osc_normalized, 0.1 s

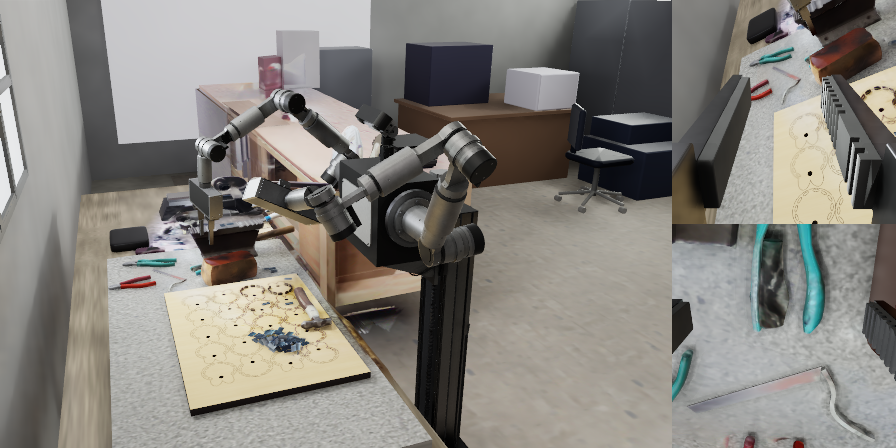R 552 -352 124, 3 -11 -99, -25 96 -12, 67. L 490 200 388, 16 -92 -35, -88 2 -47, 28. Base. Head 0 51. Camera 790 1516 835, -32 -88 -34, -94 34 0

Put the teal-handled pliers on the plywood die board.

[0.000, -0.003, -0.035, 0.000, 0.000, 0.000, -0.45, 0.000, 0.000, 0.000, 0.000, 0.000, 0.000, 0.43, 0.000, 0.000, 0.000, 0.000, 0.000]
